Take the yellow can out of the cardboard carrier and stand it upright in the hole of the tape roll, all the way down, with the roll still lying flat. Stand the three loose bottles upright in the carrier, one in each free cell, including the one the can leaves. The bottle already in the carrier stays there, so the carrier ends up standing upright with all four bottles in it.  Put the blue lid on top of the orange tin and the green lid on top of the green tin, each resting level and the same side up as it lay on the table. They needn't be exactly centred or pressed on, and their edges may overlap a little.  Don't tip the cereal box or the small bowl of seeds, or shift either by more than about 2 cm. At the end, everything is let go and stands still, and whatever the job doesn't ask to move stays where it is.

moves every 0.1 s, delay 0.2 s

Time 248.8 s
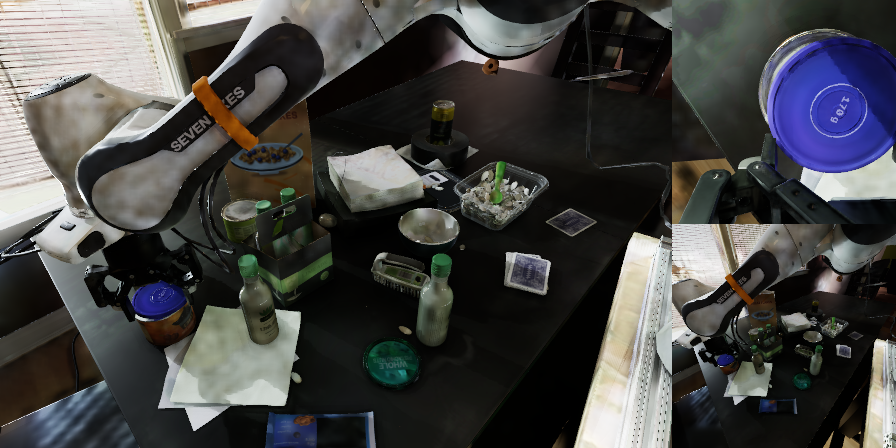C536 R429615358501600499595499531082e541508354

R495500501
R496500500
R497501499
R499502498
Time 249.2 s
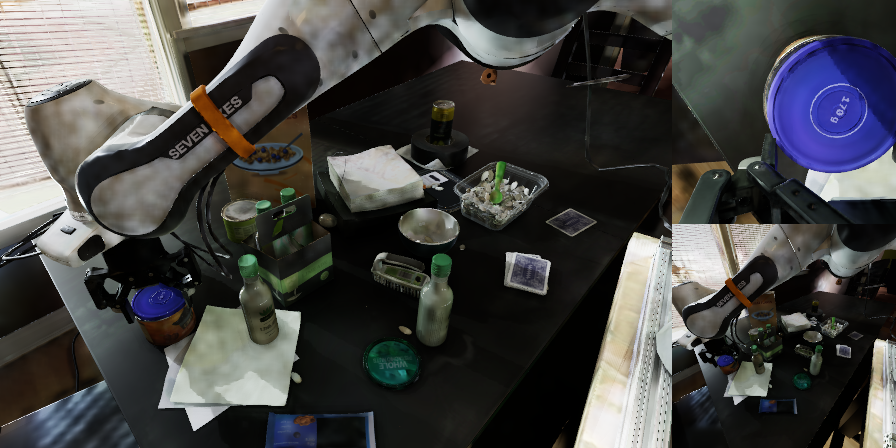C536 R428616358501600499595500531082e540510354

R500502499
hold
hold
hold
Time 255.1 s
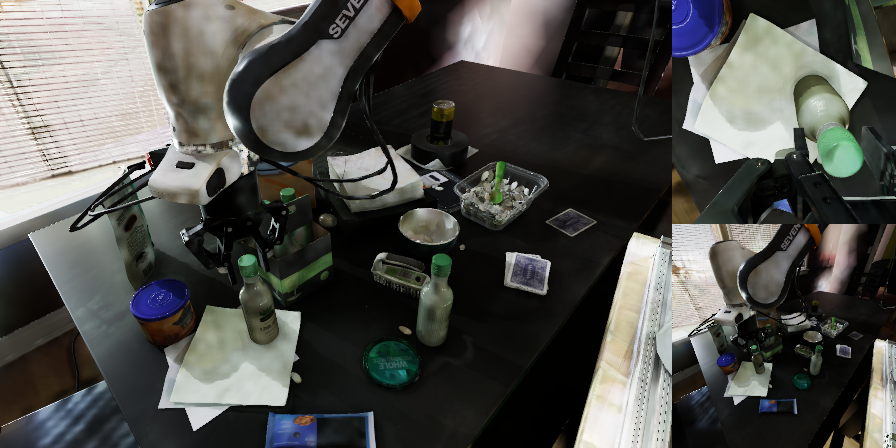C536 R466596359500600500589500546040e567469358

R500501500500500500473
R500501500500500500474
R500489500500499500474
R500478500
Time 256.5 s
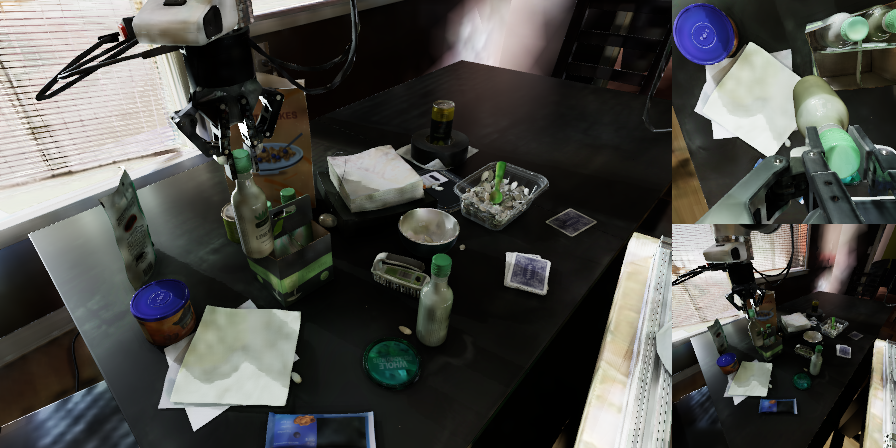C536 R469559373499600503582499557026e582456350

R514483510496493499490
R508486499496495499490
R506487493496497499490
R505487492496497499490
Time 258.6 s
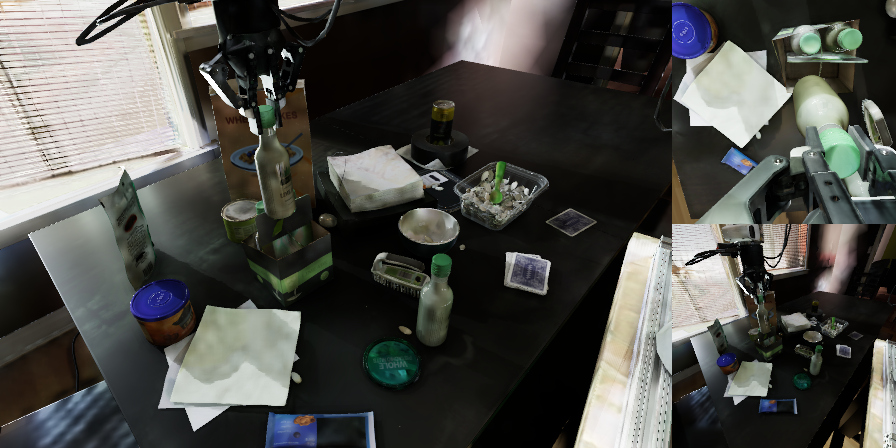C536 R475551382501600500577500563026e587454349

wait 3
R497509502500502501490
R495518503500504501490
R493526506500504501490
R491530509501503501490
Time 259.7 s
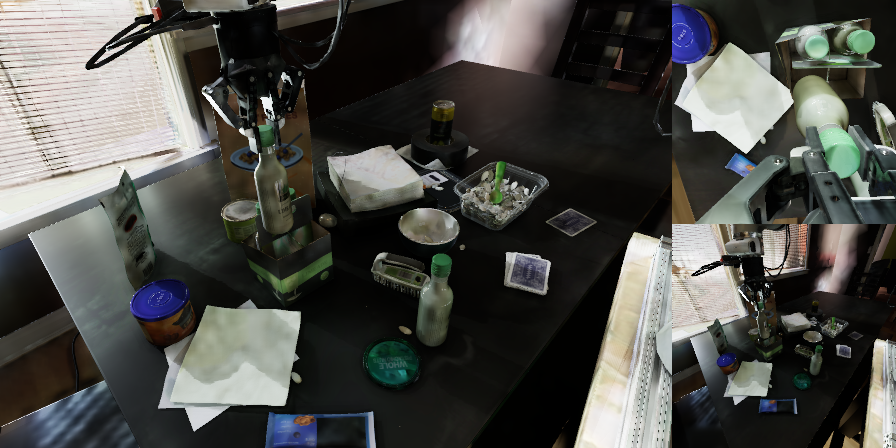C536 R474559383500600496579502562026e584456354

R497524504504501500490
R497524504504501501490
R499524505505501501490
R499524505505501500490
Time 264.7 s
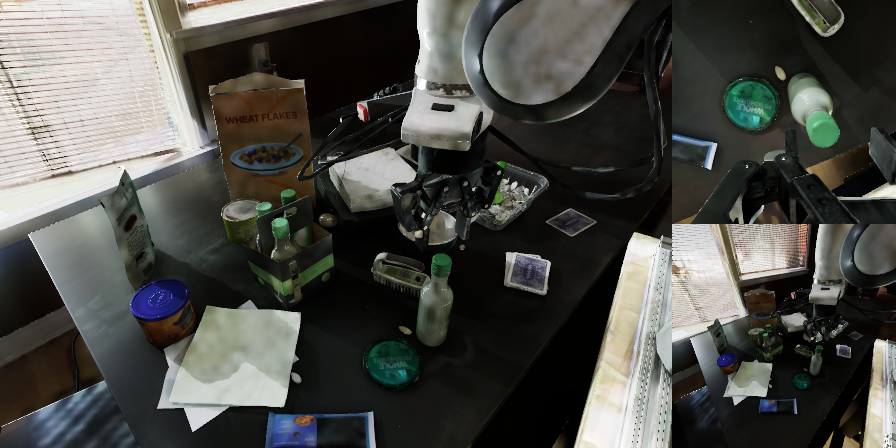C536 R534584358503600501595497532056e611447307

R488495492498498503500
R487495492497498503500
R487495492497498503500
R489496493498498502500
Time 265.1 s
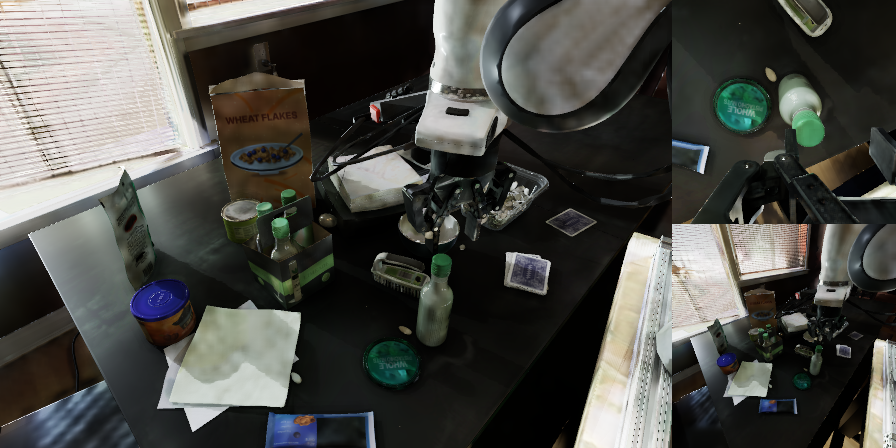C536 R536584358502600502595497531056e613448304

R491496495498498502500
R493497497
R496499499
hold
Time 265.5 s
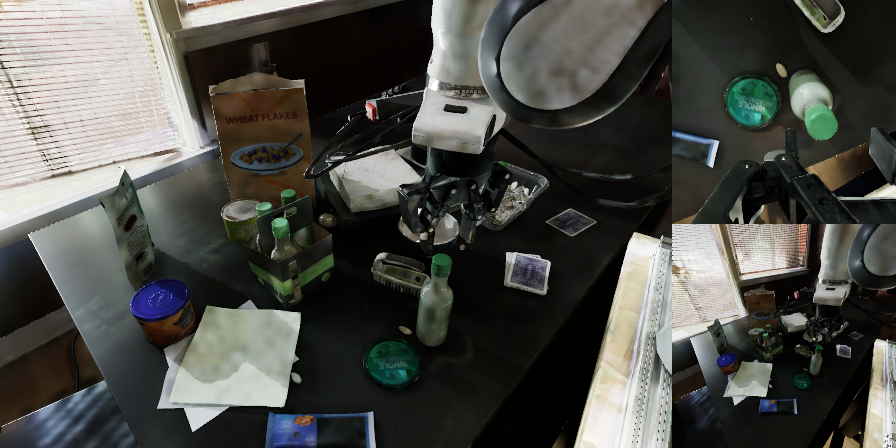C536 R534583356500600501595500532056e613447304

hold
R501501499
R501501499
R501501499
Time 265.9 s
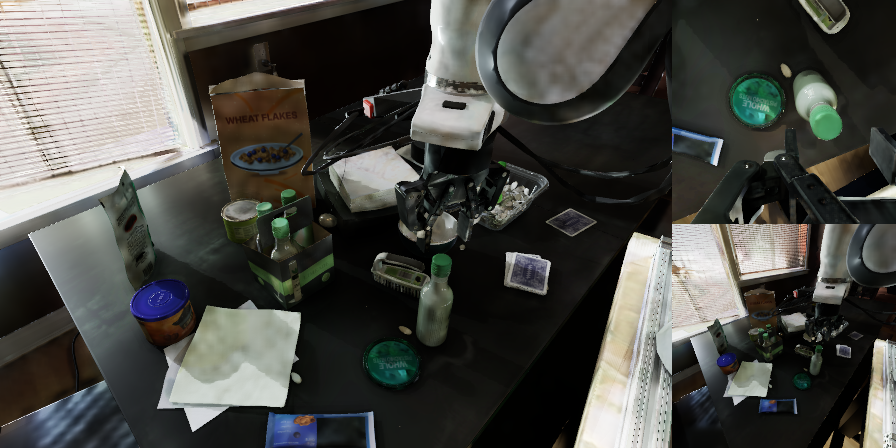C536 R533583356499600501594501533056e614447305

R501501499
hold
hold
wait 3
R499510500
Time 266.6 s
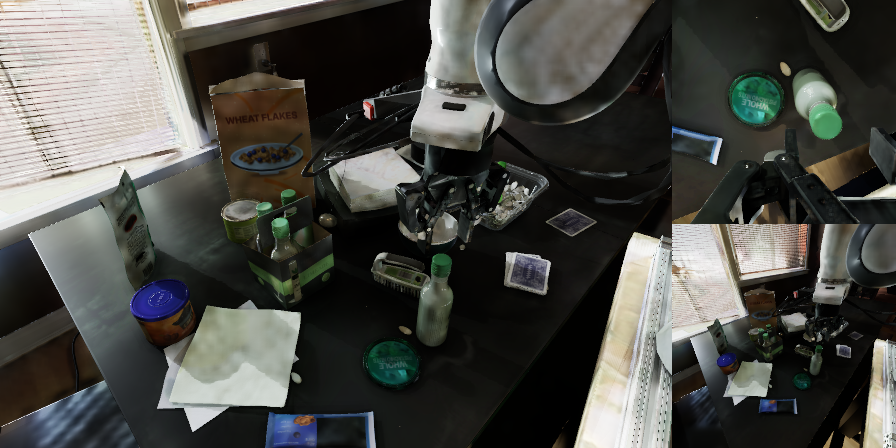C536 R533583356500600500594500533056e613447305

R499521501
R499529501
R499533502
R502534503
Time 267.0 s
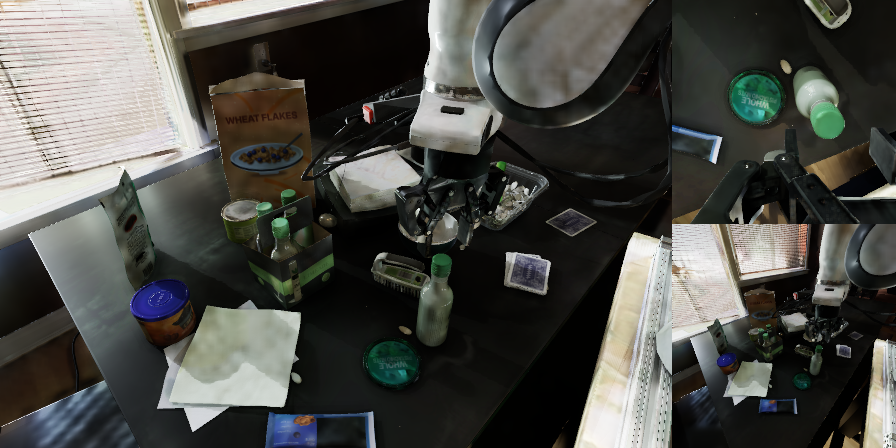C536 R533585355500600499594501533056e612447307

R503533503
R503524503503500499500
R502515502503500499500
R501508502504501500500
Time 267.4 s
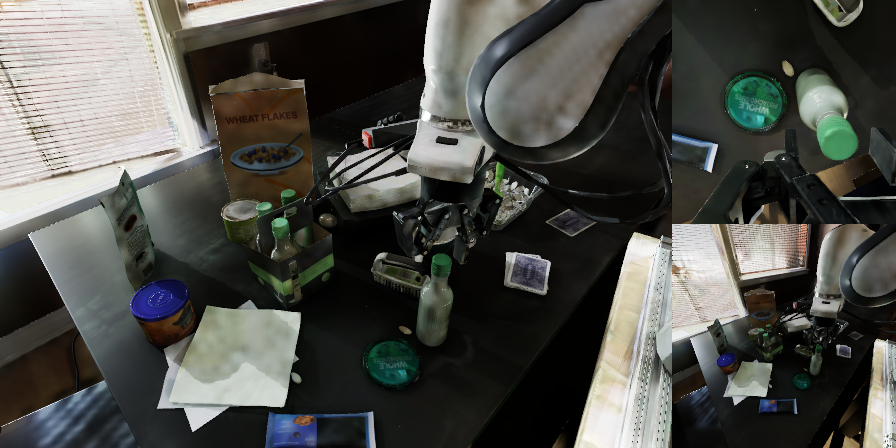C536 R533593355500600497594501533056e605446315

R499503503504501501500
R499502504504500501460
R500501504504500500460
R501502503504501500460
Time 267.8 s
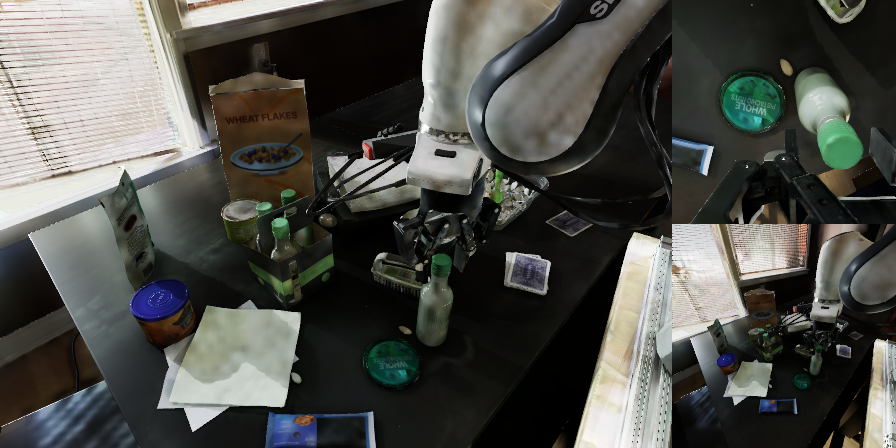C536 R533596355500600497594501533055e603446319

R502502502503501500460
R503502501501500500465
R503501501500500500473
R503501501500500500473
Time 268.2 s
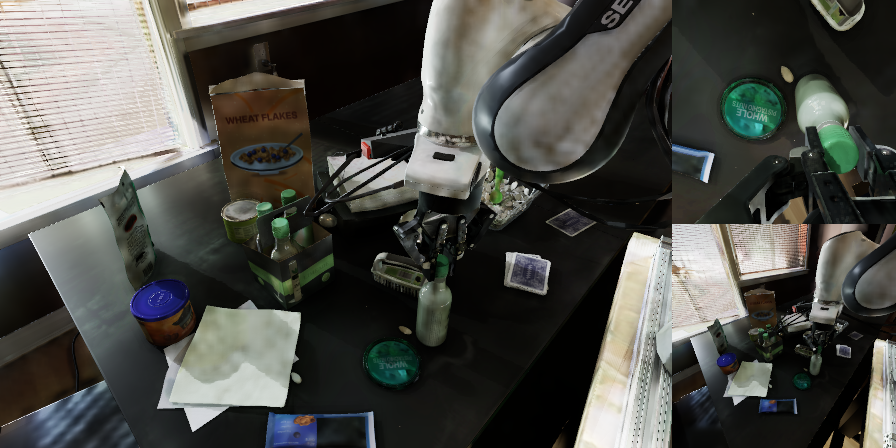C536 R532596356500600500594500533027e603446319

R503501501500500500473
R503501500
R503501500
R503501500
R503501500
R503501500
R503501500
R503501500
R502490500500499500490
R501478501500497500490
R487462510500494500490
R473447519500491501490
R453436529500489501490
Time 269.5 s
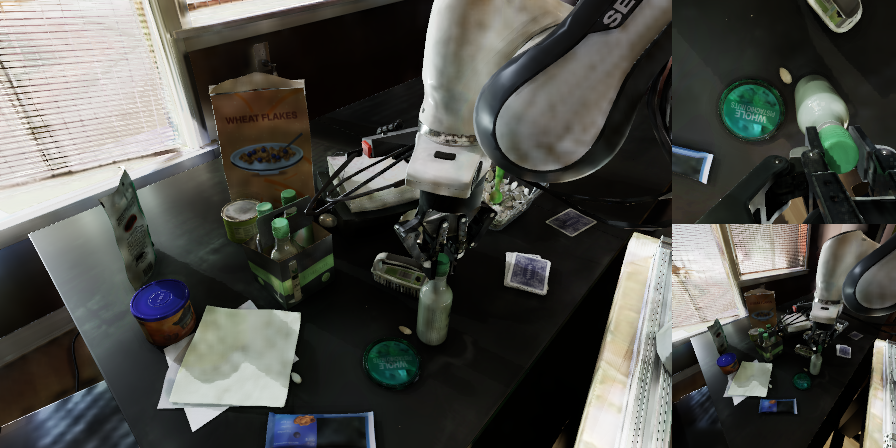C536 R533595356500600500594499533027e603446318

R441432537499489501490
R435434541498488501490
R433437545497487500490
R431442545496487500490
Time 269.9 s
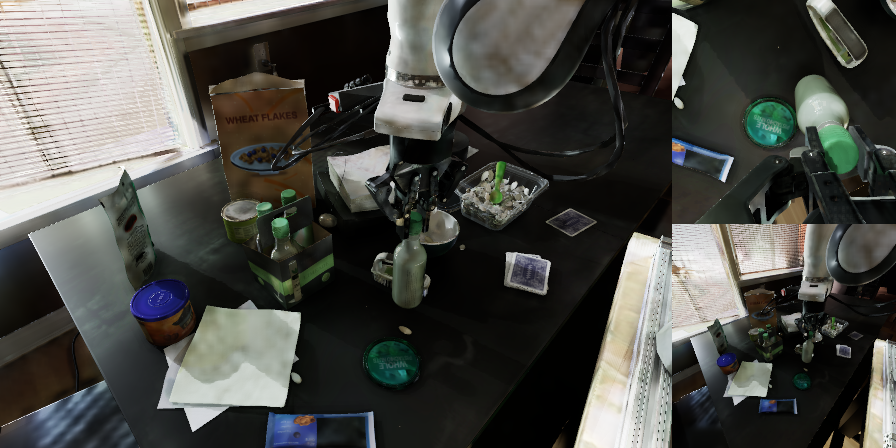C536 R521580365499600503591500541027e605446316

R429446545495488499490
R431450543494489499490
R434453541494489499490
R446463533494489499490
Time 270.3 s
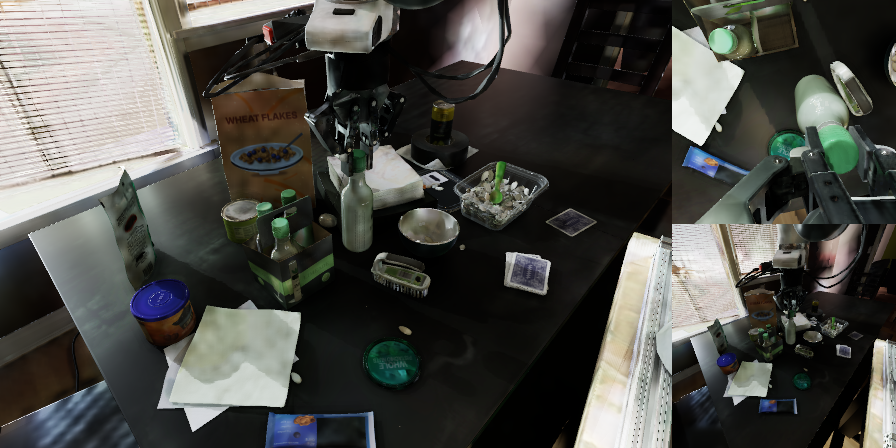C536 R505565377498600505587500549027e602446324

R457471526495489499490
R473481515495491499490
R485487507496494498490
R493489502497495498490
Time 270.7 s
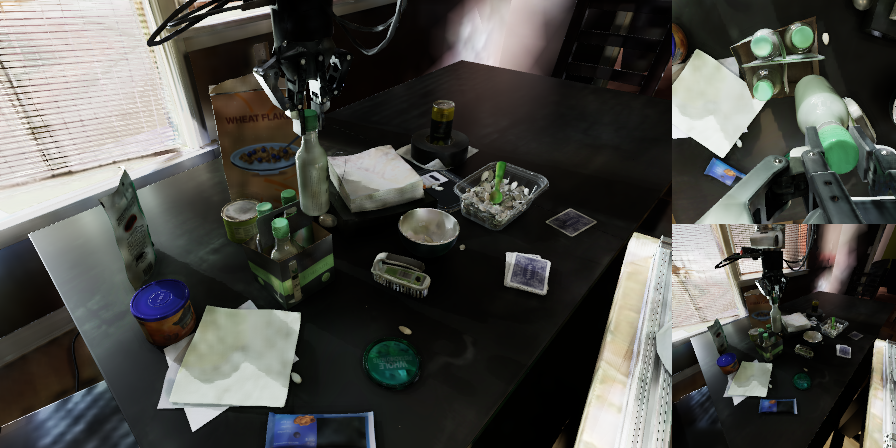C536 R488554388497600502582501557027e594449339

R497490499498496498490
R498489498498496498490
R499489498498496498490
R498490498499497499490
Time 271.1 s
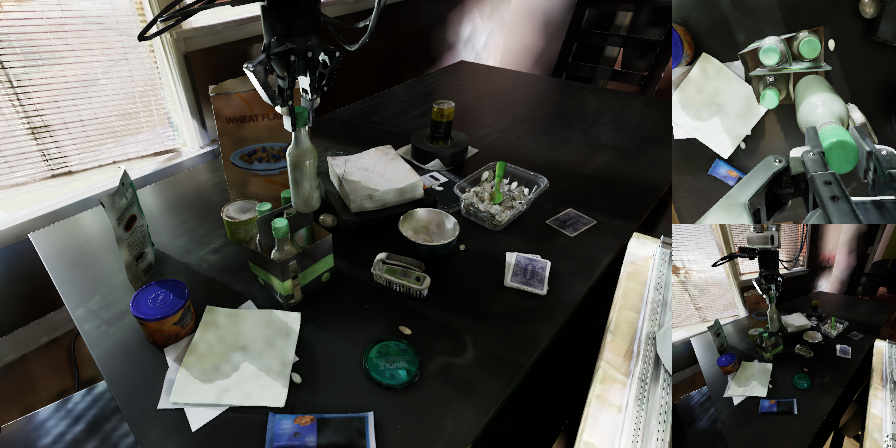C536 R486554390497600501581502559027e592450343

R498494498
R499498498
hold
hold
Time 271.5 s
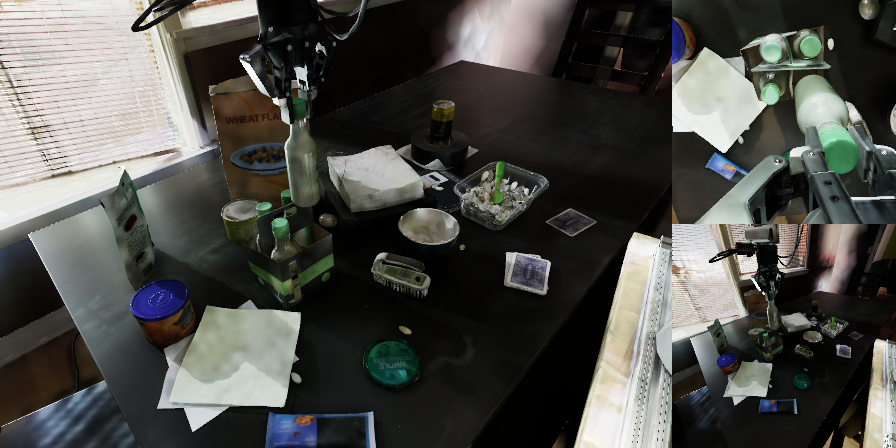C536 R485551390498600500579501561027e592450342

hold
hold
hold
hold
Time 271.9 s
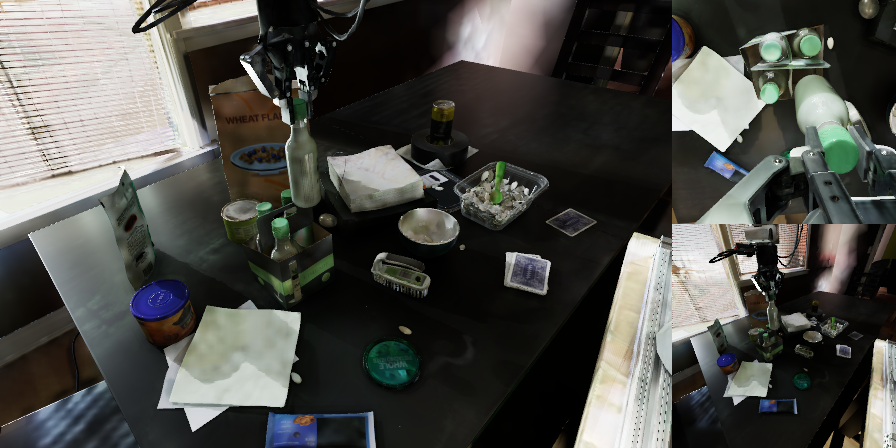C536 R485551390498600500579501561027e592450343

hold
hold
hold
hold
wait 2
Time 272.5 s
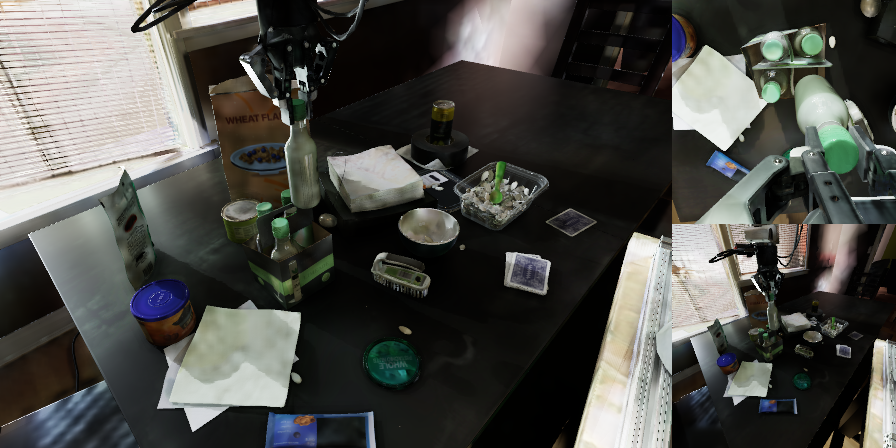C536 R485551389498600499579502561027e592450343

R500509499500499500490
R501519499500498500490
R498526501
R494532504
R492532506
R492531508
R494529508503499500490
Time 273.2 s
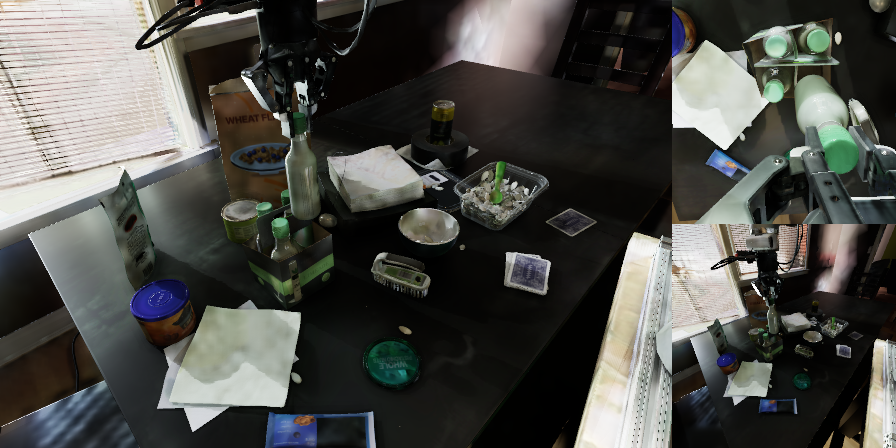C536 R485557388498600497578503562027e590451345

R496527507504500500490
R498525506504500500490
R499524505504501500490
R500524504504501500490
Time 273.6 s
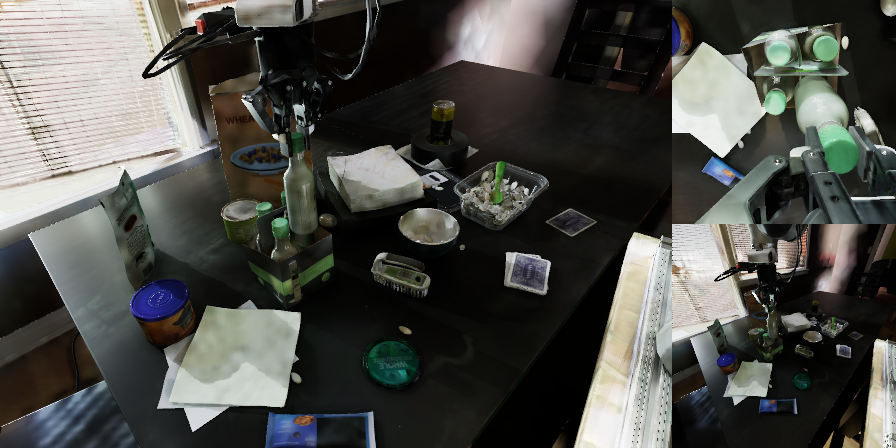C536 R483564389498600496577504563027e588453349

R500525503504501500490
R500531503504501500490
R501537502504502500490
R502544502504502500490
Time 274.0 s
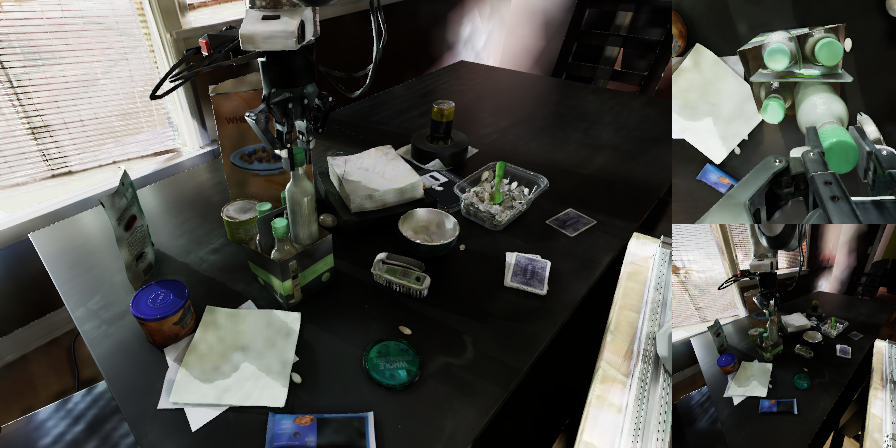C536 R483570390498600496577504564027e586455351

R503549501503501500490e489514522
R503551500503501500490e489516523
R503551499
R503542500
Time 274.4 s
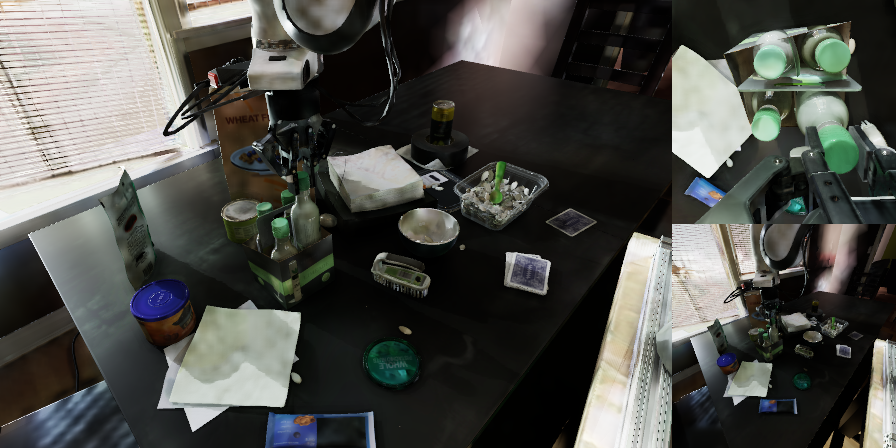C536 R484582390499600497577502564027e583458356

R503533500502501501490
R501519501503501501490
R500509500503501501490
R499503500504501501490
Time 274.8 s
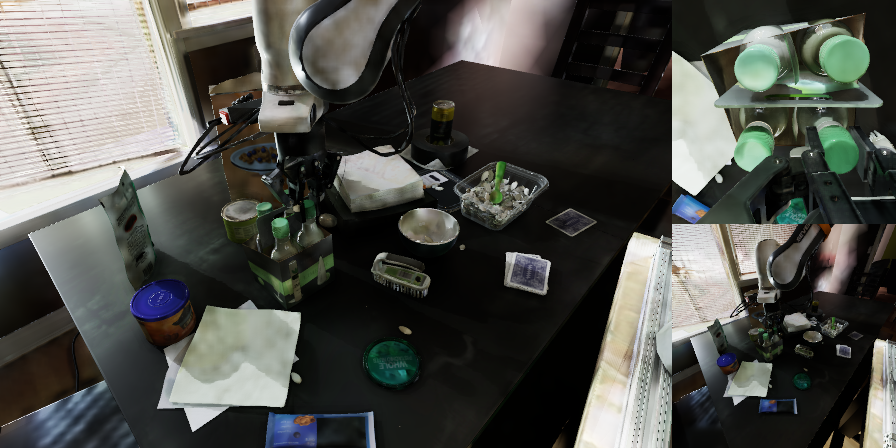C536 R485594389500600496577503563027e580462361

R500502500504501501490
R500502500503501501490
R500502500503501501490
R501502499
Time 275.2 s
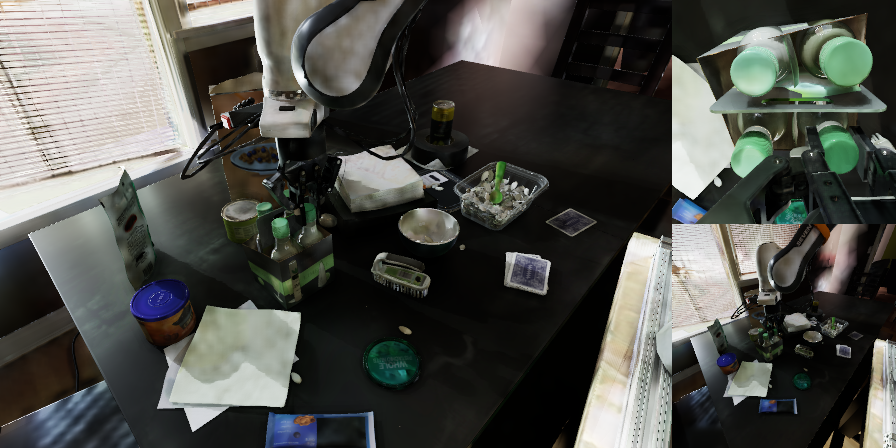C536 R485595389499600497577503563027e579463362

R501502498
R502502499
R502502499
R502502499
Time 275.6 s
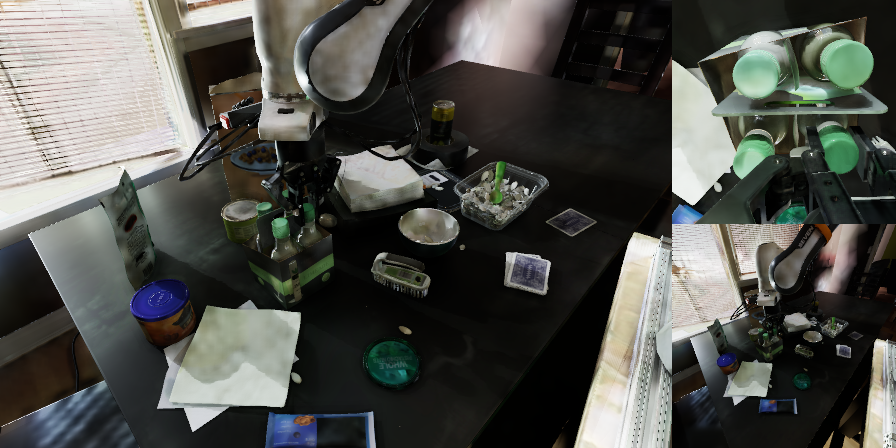C536 R485595389499600499578501563027e579463362

R502502500
R502501500
R501501500
R501501500
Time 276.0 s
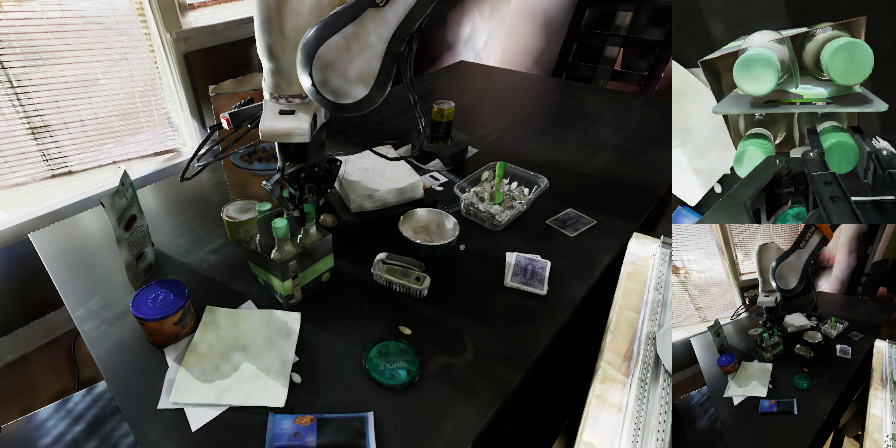C536 R485595389498600500578501563027e579463362

R501501500500500500514
R501501500500500500514
R501501500500500500514
R500500500500500500508
R498498501
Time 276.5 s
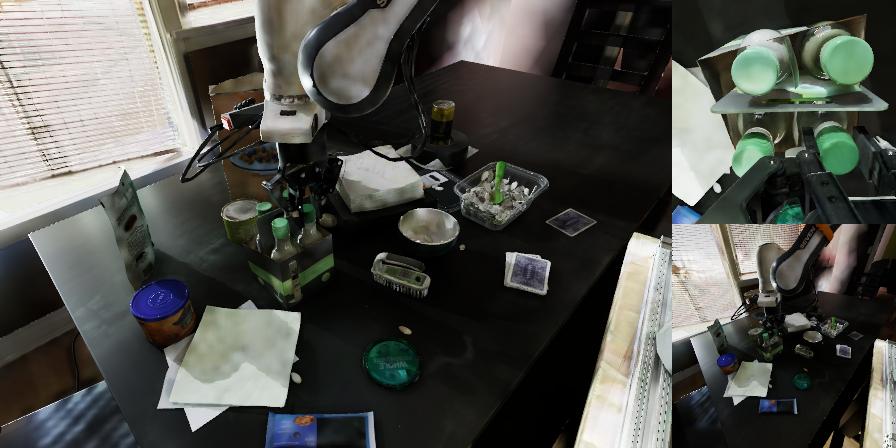C536 R485596389498600500578502563036e580463362

R497498501
R498498501
R498498501
R498498501
R498498501
R498498501
R498498500
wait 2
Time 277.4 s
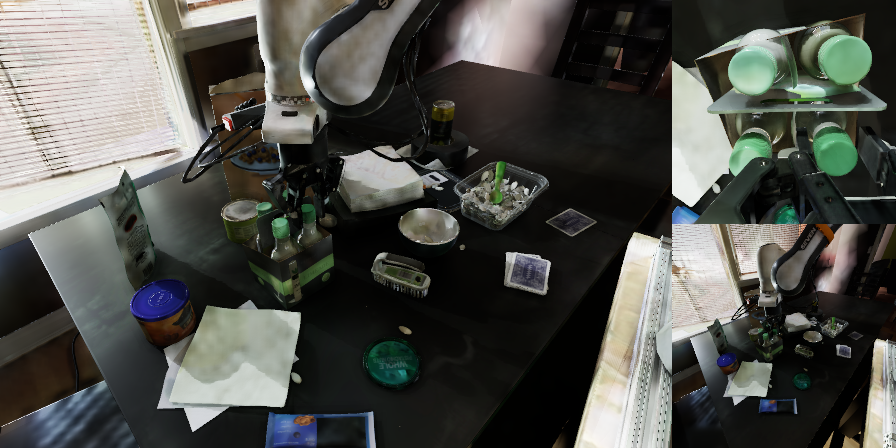C536 R485596389498600500578502563041e580463362

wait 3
R501490500
R501479500
R502464499499507499500
R504452498498515498500
R508447492496531497510
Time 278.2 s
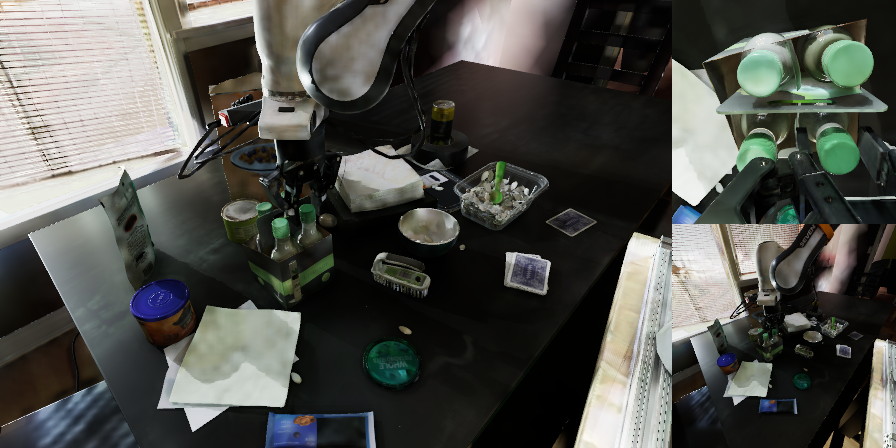C536 R484593390498600500578502562041e580462361

R511446485495543497510
R515467473494551498515
R519487464493555498507
R525519453492555499512
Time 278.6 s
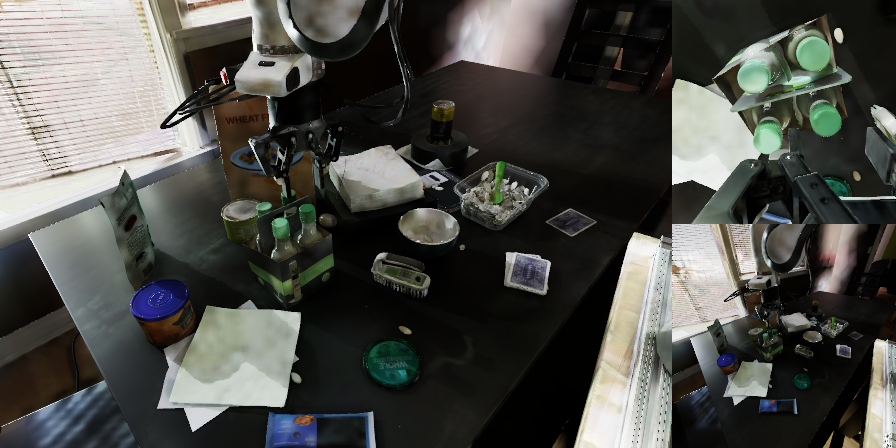C536 R485581389499600499591501542051e584457356

R530543446492554499506
R531558445494553501511
R531564446495553502506
R530565447496552503511
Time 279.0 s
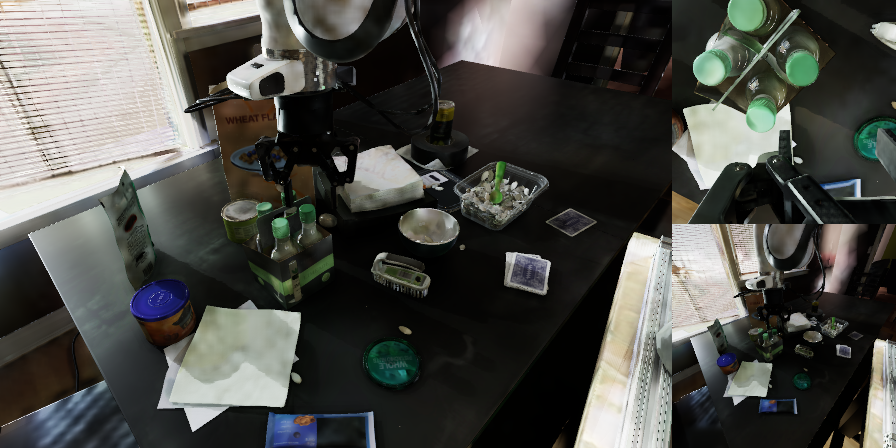C536 R490584376499600491598500481065e585454350

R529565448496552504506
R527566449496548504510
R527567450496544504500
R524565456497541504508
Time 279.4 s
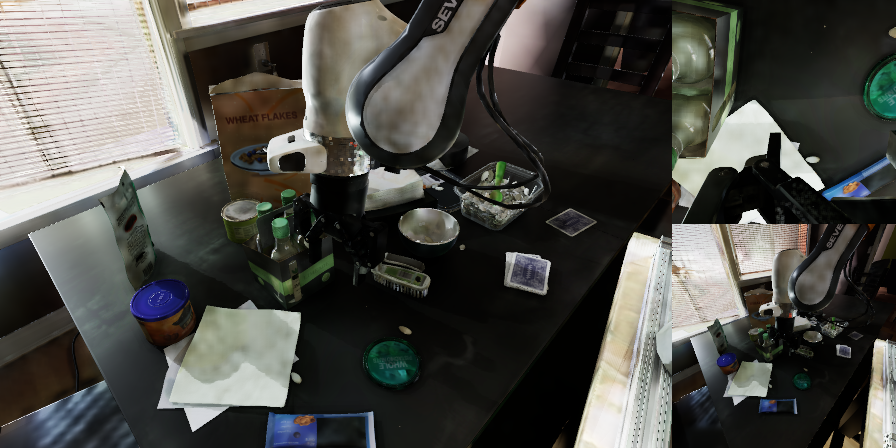C536 R498603359492599490576500435077e581456348

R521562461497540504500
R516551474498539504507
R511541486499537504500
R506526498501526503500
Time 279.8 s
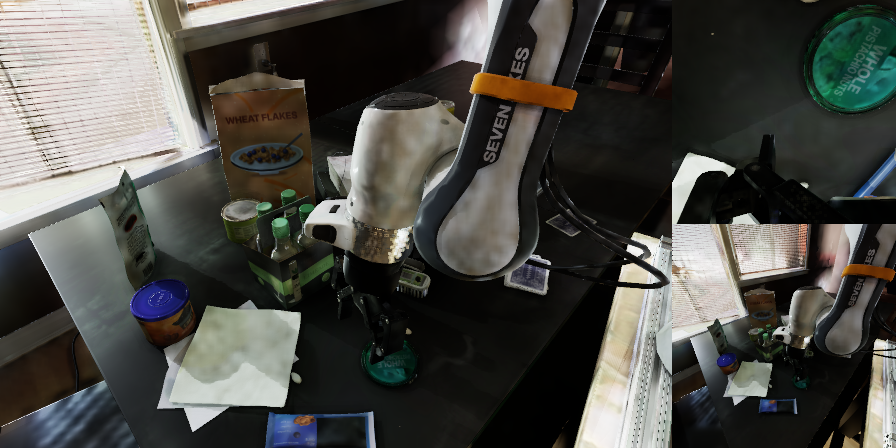C536 R504620345485598491547499412085e571462348

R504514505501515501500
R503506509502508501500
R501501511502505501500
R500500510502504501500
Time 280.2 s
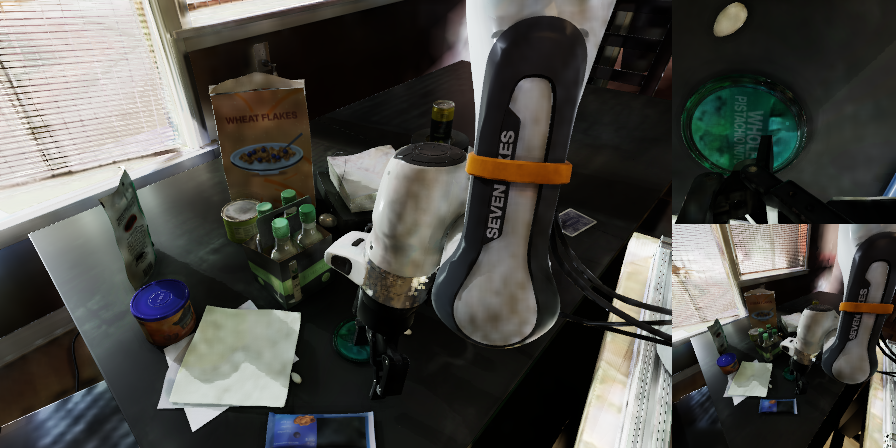C536 R506630339481598494521498402088e561469345

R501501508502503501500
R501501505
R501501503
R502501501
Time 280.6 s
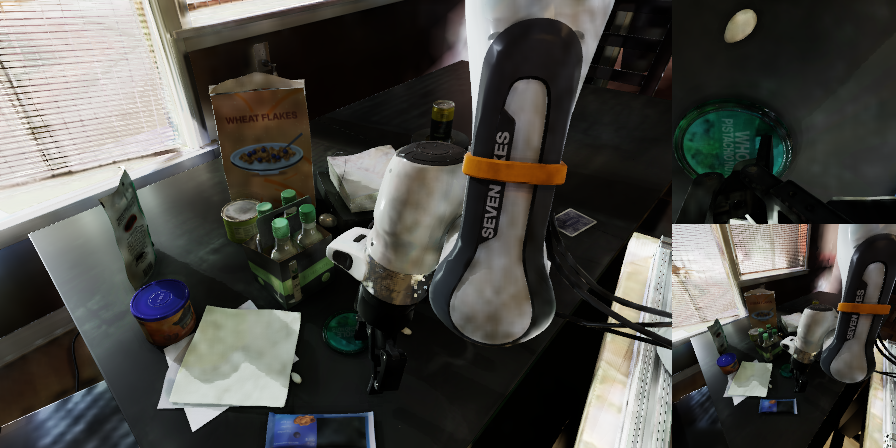C536 R506630341480598495517499401088e560469345

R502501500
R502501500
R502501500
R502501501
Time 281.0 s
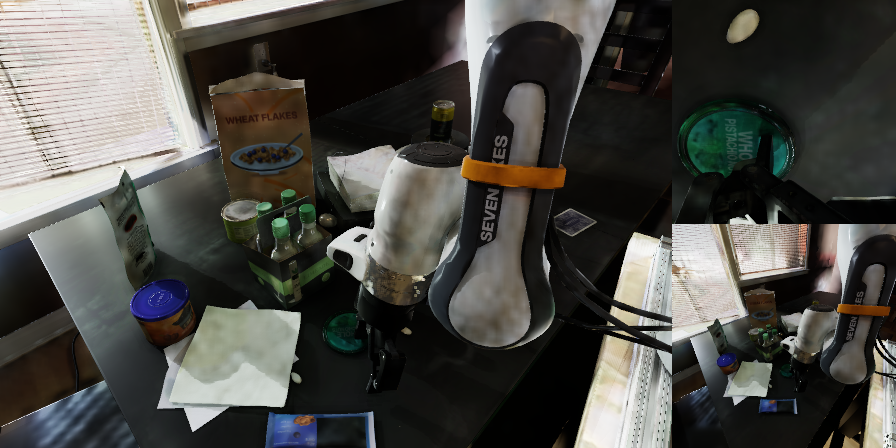C536 R506630342479598496516500401088e560469344

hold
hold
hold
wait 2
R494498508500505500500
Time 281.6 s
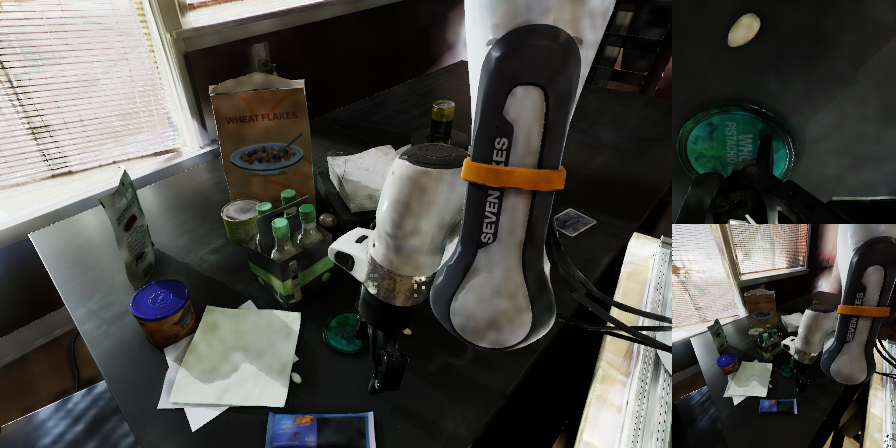C536 R506630342479598496516500401088e560469344

R487496517500511500500
R477495527500518500500
R468495534499523500500
R464498535498526499500
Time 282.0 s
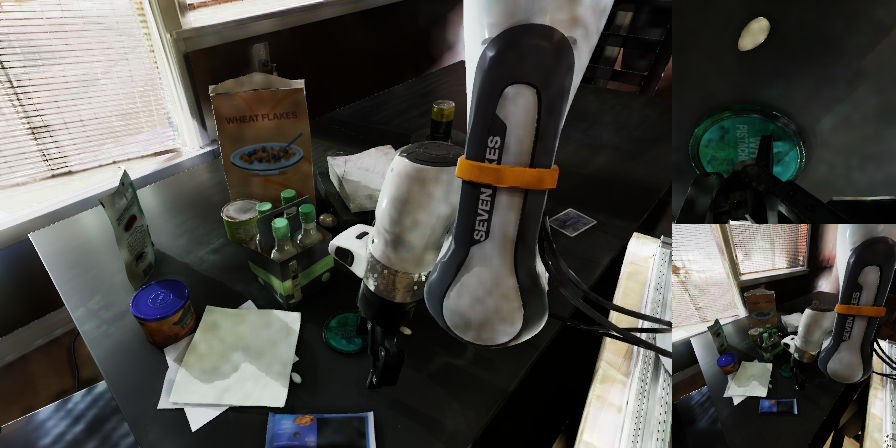C536 R506630345479598498511501401088e560469344

R462501534498528499500
R466505527497524498500
R471508520497520498500
R480508510497513499500
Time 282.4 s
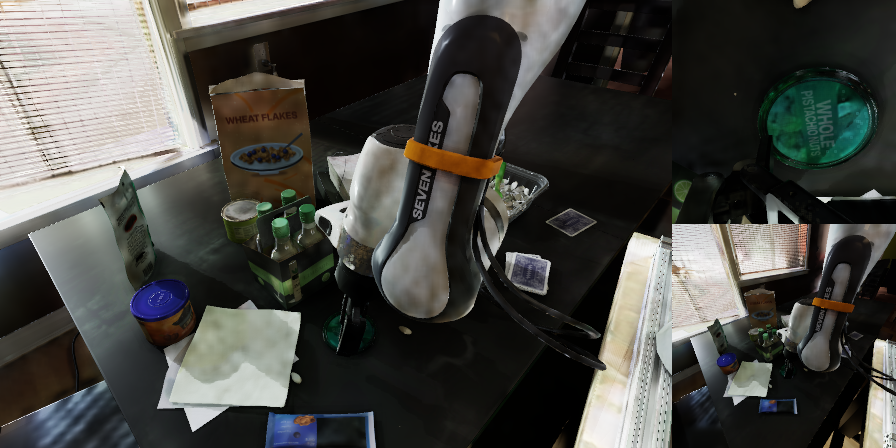C536 R499628356478598504490502401088e559470342

R487507504498508499500
R493506499498505498500
R495504497498504498500
R495503496498503499500
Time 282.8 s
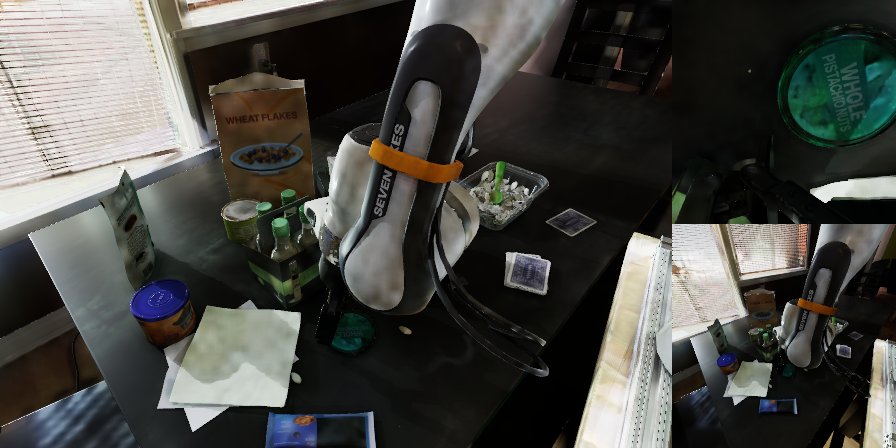C536 R493629362479597507476501403088e556472341

R494502496497503499500
R495502497498502499500
R497501498
R498501499
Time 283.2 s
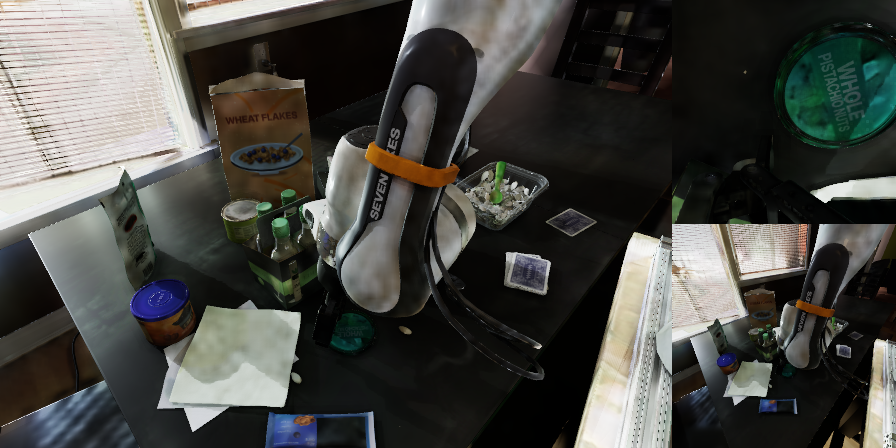C536 R492630362480598506473501404088e555473340

hold
hold
hold
hold
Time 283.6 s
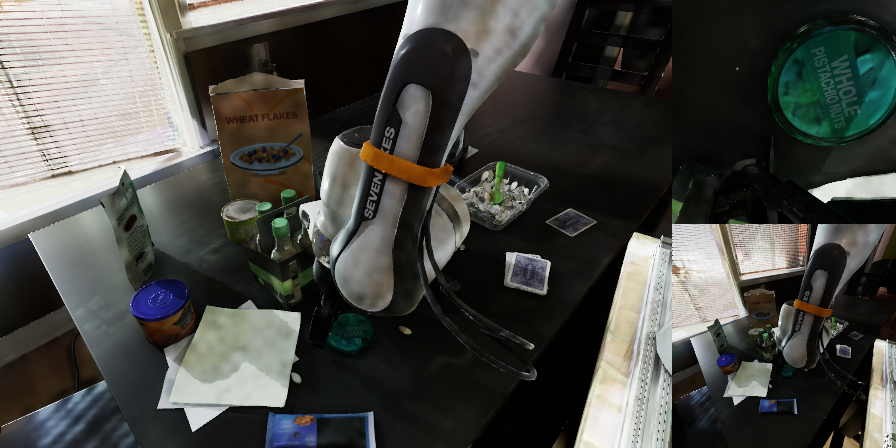C536 R491630361480598505472500404088e555473340

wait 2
R501502500
R502505501
R502507501
R502508501
R501507501
R501506501
R502504500
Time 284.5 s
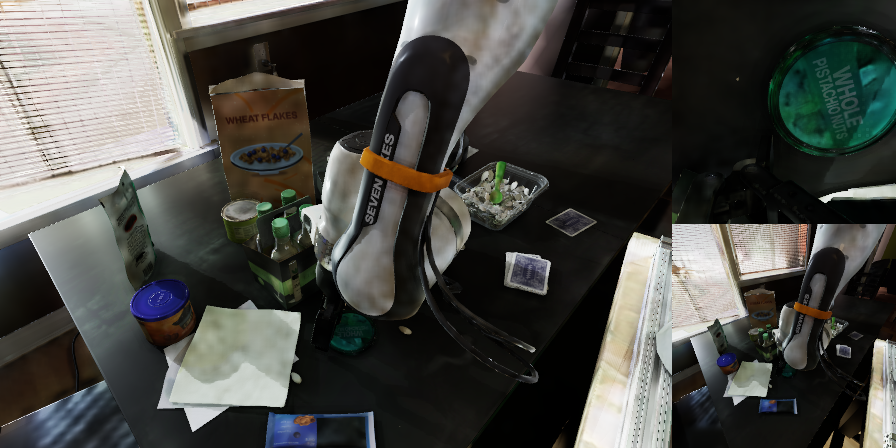C536 R492632361481598505472500404088e554474340

R504502500
R506500499
R509499498
R509499498
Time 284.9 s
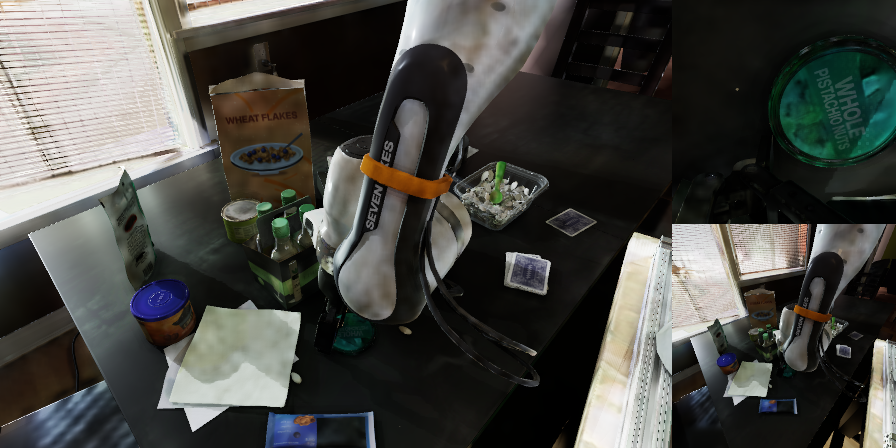C536 R493633361482598505472500404088e554475340

R508500499
R507500499
R507501499
R507501499
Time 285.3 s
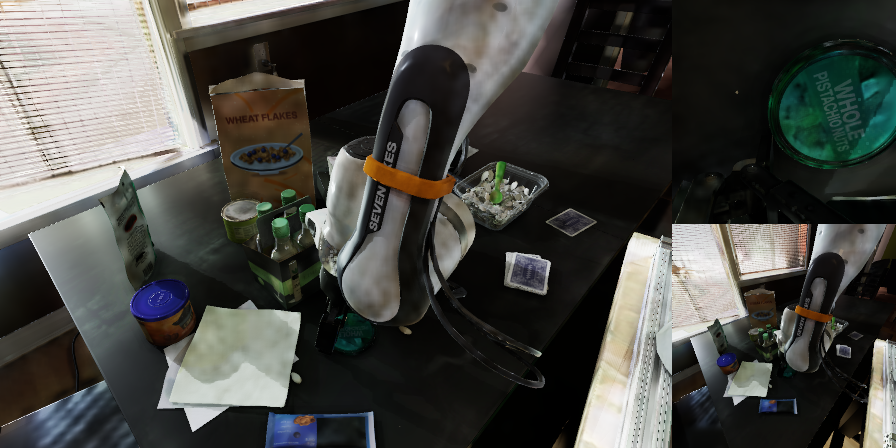C536 R493633361481598505472500404088e554475341

R507501499
R507501499
R507501499
R506500499500499501494
R505500500500499500494
R504500500500499500482
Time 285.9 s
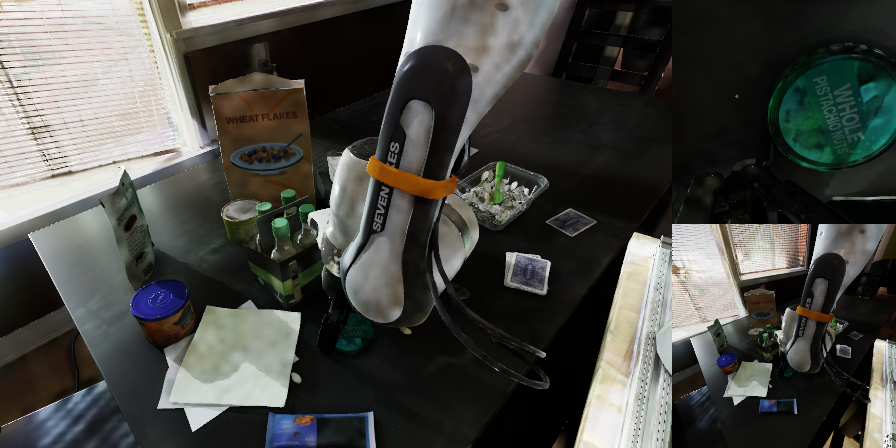C536 R494633360480598506472500404087e554475341

R503501500500499499486
R503501500500499499486
R503501500500499499486
R503501500
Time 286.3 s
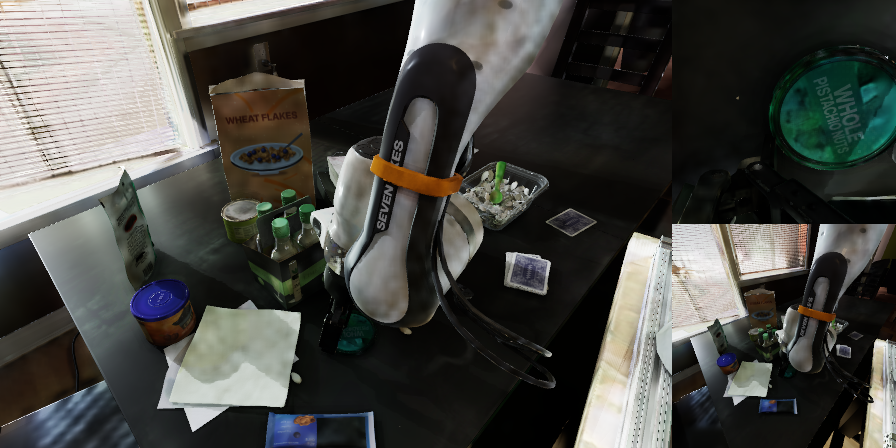C536 R494633360479598506472500404083e555474341

R503501500
R503501500
R503501500
R503501500
R503501500
R503501500
R503501500
R503501500
R503501500
R503501500
R503489500500502499490
R503477500500503499490
R503453501500510499490
R500429499499516499490
R495406495499522501490
R494396488498524502490
R497416483497519502490
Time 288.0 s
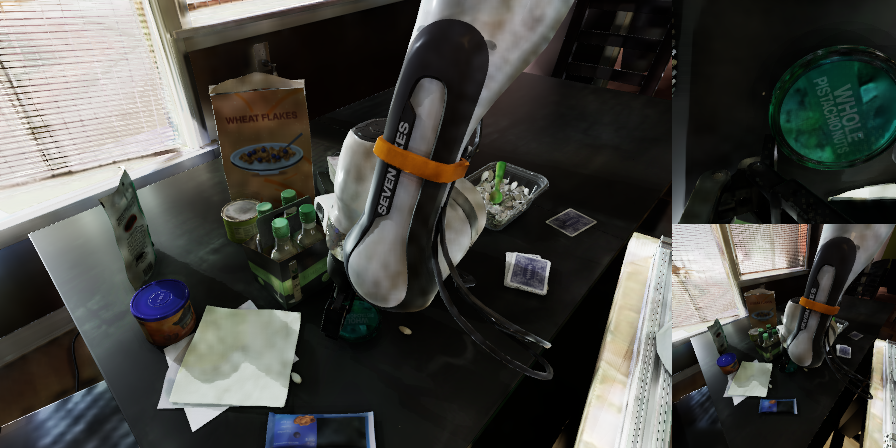C536 R496625364483598510465503407083e559469335

R501418485496519502490
R504418494496521501490
R502423511496526501490
R499429519495530502490
